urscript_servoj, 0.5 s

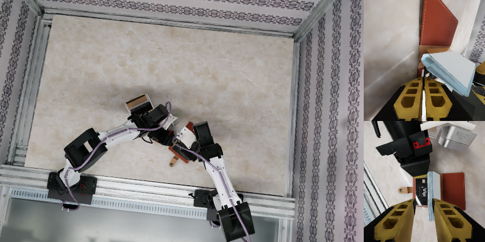R joints 23 71 41 -43 -21 -30, 198 -153 81, 11 43 -90, 84 -53 -15, 29. L joints -45 120 71 -16 40 -34, 215 -92 16, -26 -65 -71, -28 -65 70, 0. Camera 55 -150 1451, 18 2 -98, 11 -99 0
servoj([0.3941, 1.2364, 0.7141, -0.7454, -0.3693, -0.5150]) # right
rq_move(175) # right
servoj([-0.7929, 2.1028, 1.2377, -0.2865, 0.6985, -0.5905]) # left
rq_move(255) # left

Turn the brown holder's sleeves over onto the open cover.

servoj([0.3892, 1.2401, 0.7168, -0.7343, -0.3656, -0.5236]) # right
rq_move(174) # right
servoj([-0.7932, 2.1017, 1.2249, -0.2954, 0.6885, -0.5957]) # left
